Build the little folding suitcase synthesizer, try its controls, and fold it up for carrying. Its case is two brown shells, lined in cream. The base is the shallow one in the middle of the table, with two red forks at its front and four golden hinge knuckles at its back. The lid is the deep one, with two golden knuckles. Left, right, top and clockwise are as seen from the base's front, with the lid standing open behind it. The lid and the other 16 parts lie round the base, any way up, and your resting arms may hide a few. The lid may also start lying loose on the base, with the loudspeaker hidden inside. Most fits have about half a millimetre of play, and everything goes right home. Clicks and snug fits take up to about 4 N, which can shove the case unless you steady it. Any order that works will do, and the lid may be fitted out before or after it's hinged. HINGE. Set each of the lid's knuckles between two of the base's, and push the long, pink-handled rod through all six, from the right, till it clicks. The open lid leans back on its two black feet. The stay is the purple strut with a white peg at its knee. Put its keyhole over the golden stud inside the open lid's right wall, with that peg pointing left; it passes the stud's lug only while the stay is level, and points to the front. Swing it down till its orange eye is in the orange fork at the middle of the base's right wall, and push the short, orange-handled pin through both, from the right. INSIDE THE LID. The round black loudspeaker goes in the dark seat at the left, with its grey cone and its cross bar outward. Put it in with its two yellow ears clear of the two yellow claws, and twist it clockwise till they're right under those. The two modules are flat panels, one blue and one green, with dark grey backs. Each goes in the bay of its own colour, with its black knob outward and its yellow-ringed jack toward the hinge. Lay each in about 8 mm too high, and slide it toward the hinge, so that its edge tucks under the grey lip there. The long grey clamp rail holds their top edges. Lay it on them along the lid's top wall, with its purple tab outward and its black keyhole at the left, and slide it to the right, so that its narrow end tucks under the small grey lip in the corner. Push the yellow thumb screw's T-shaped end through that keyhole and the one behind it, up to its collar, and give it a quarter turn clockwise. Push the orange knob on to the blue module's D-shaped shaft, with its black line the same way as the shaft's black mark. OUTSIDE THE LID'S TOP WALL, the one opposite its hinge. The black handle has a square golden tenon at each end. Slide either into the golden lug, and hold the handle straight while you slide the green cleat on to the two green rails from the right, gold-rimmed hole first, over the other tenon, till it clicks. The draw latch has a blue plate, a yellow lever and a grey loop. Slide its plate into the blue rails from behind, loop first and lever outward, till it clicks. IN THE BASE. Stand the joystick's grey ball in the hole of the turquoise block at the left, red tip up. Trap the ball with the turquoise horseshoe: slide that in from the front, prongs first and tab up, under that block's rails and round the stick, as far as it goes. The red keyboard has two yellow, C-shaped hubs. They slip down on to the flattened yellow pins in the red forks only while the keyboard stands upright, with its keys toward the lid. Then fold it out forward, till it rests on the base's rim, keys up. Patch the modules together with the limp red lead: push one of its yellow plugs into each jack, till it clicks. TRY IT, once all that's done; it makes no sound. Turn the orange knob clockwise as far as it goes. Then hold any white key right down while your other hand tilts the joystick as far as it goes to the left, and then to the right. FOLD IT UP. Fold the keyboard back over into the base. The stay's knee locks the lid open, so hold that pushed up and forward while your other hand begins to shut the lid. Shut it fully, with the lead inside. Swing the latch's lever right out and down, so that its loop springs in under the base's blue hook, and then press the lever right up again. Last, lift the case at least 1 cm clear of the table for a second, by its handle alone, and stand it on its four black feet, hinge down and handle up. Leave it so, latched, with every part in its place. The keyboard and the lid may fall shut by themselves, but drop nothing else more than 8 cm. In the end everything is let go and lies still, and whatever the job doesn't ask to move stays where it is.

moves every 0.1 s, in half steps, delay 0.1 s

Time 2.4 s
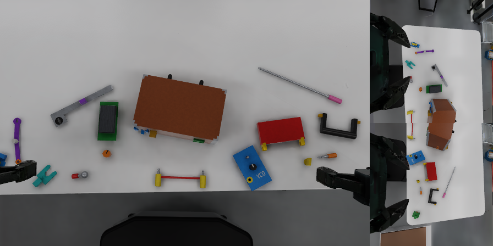C580 R590680256500596527600501498096e624611174 L408679260501596527600499498096e371612179

R513504494488500498500 L487504493487500502500e488458522
R509502498494500499500 L490502498
R506500501 L496500501
Re502492500
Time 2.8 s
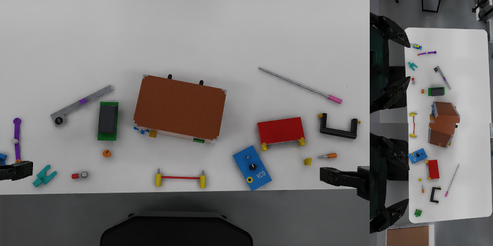C580 R591680255501598521600500498096e626606177 L406680259500598521600500498096e369606182

hold
hold
hold
hold
